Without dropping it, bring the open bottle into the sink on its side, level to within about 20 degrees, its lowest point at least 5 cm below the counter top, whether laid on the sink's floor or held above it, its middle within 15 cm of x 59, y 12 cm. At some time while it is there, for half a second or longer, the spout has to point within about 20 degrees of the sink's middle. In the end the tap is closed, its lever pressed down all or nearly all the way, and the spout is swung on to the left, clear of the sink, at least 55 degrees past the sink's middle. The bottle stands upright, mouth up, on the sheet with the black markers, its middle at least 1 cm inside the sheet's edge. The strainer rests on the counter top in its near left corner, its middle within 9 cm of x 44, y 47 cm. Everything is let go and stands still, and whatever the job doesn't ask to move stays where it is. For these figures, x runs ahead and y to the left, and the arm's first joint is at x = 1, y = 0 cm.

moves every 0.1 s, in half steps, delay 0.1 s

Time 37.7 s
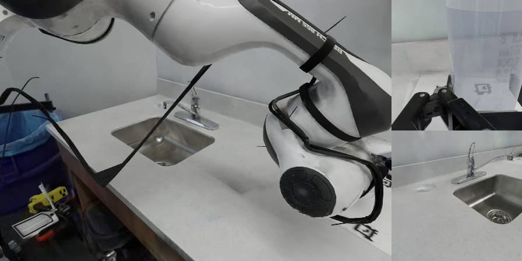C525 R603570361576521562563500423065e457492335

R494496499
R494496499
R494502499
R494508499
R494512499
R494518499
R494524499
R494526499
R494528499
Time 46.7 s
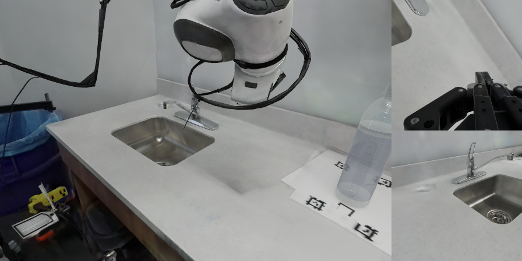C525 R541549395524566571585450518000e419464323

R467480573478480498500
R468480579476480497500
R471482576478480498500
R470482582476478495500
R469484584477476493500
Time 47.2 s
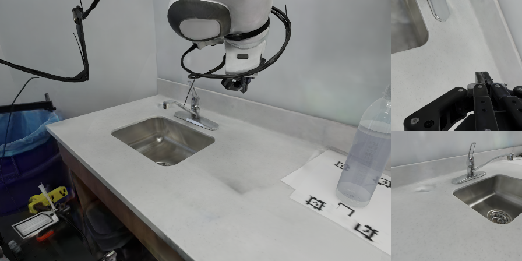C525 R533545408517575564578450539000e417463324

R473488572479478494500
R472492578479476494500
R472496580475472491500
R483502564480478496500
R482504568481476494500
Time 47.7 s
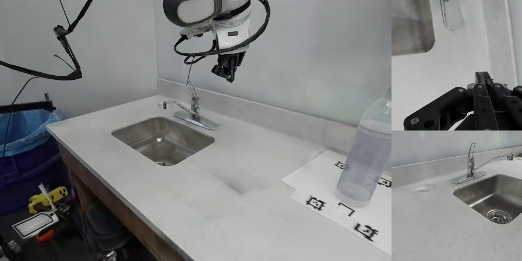C525 R526541421514582556564449558000e416463327

R482506572479472492500
R478506579476466487500
R474506589475460483500
R474508589475458481500
R479510586476456479500
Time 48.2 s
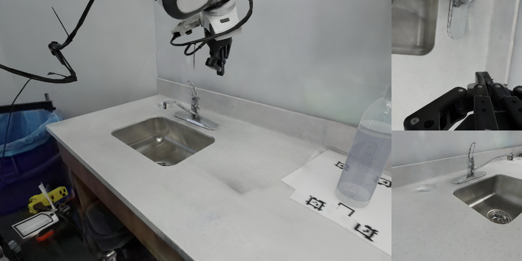C525 R520539434515586548543451576000e417465332

R482514580476454477500
R485514575476454477500
R486516573476454475500
R486516573478454475500
R485516575478454475500
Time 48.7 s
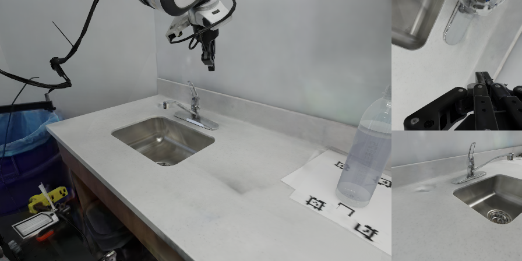C525 R514539447519589541511456589000e418467337

R487514577479454473500
R489514577479454473500
R489514577479454473500
R491516578481454472500
R493516578481454472500
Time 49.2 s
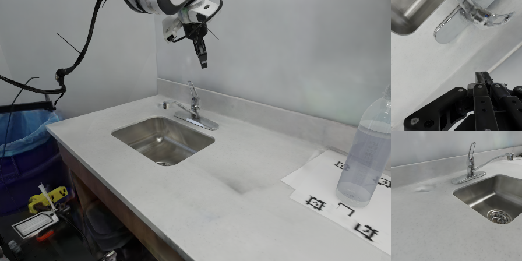C525 R508538459524590537477468592000e418469343

R492518580481454472500
R492520582481454472500
R492530584481454472500
R492540584482454470500
R495560575485462475500e512540564
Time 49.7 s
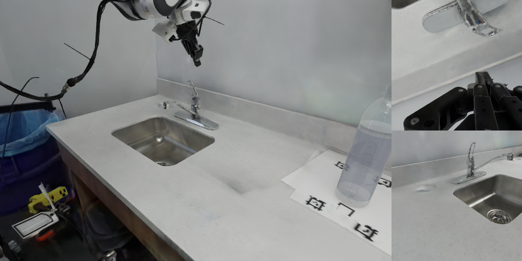C525 R503540472531588536446485583000e419472349

R500572563486468479500e513540560
R506574550489476486500
R513568539490482488500
R516556532492486488500
R518540522493490493500
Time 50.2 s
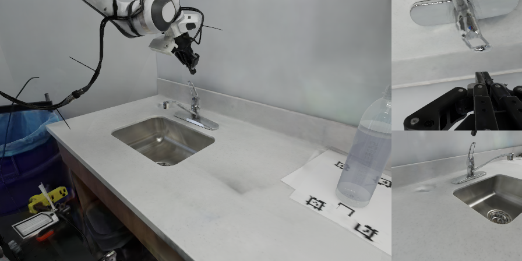C525 R500550480534587536433495574000e419476355

R517534520495494493500
R515530515495494495500
R515532515495496495500
R515534515495496497500
R515536515495496497500
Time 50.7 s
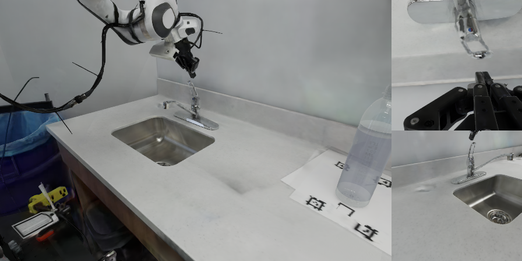C525 R500553482535587536430498571000e420477357

R515536515496496497500
R515532515497496495500
R516528513
R515524509
R515520507
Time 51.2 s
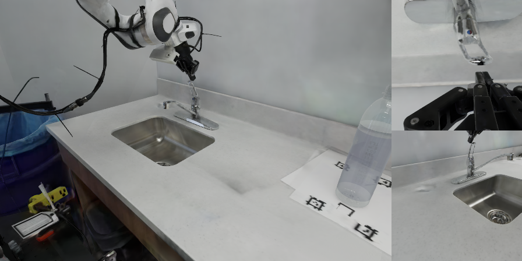C525 R499556483535586537428500570000e420478358

R515518505
R515518505
R515518505
R515516505
R511510506
R507504507
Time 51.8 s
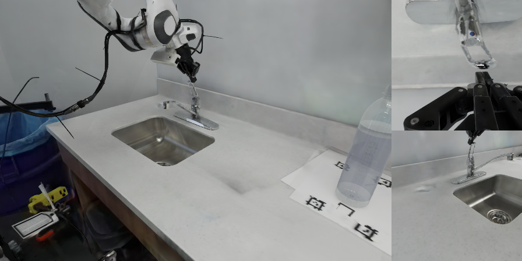C525 R501558483536586536428501570000e421479359

R503500505
hold
hold
R499498496
R499500496
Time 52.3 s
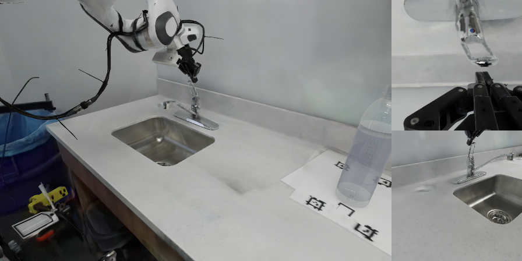C525 R502558485536586536428501569000e421480360

R497500495
R497500495
R497500495
R497500495
R497500495
R497500495
R497500495
R496498497
R498498498
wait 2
R488506487
R476512475
R467520461
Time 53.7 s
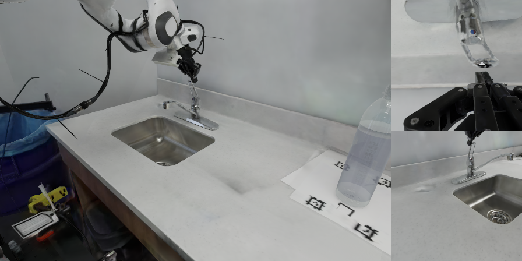C525 R501559484536587535428501569000e421480360

R463522452
R461522448
R462526444
R461532441504504501500
R463538442504506501500
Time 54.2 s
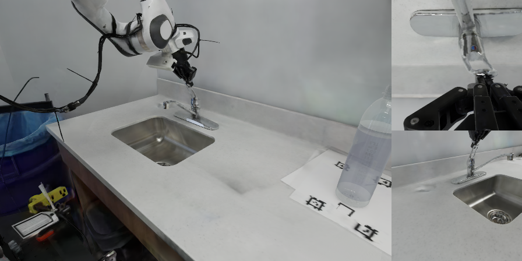C525 R496562477535587534427503568000e418476356

R470530455504506501500
R471530460506504501500
R474526466506504501500
R476526469506504501500
R480520476506504501500
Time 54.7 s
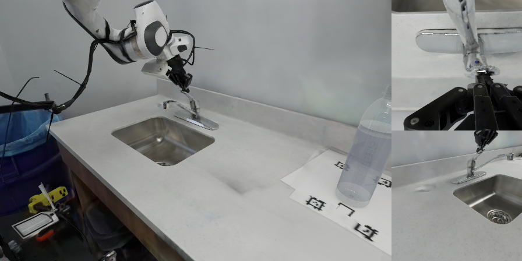C525 R493567471535587533427503569000e417473353

R482518478506504501500
R485518481506504501500
R485518481506504501500
R486520479506504501500
R482524476504504501500
